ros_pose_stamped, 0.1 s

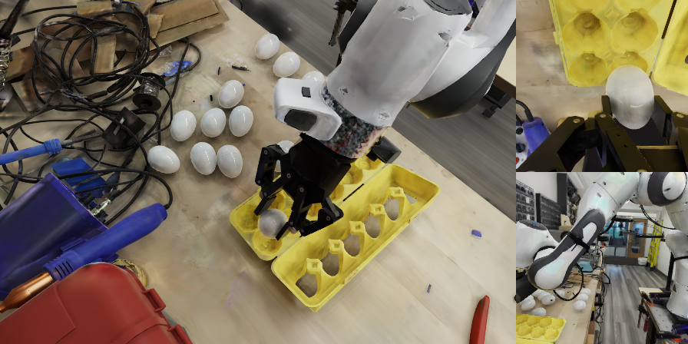R 771 199 95, 53 -3 -85, 6 100 0, 43. Camera 909 320 603, -31 -34 -89, -74 67 0
pose: {position: {x: 0.7712, y: 0.1991, z: 0.0948}, orientation: {x: 0.029, y: 0.961, z: -0.010, w: 0.276}}
gripper: {position: 0.0435}

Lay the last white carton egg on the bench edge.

pose: {position: {x: 0.7410, y: 0.1867, z: 0.1017}, orientation: {x: 0.031, y: 0.979, z: -0.003, w: 0.202}}
gripper: {position: 0.0035}
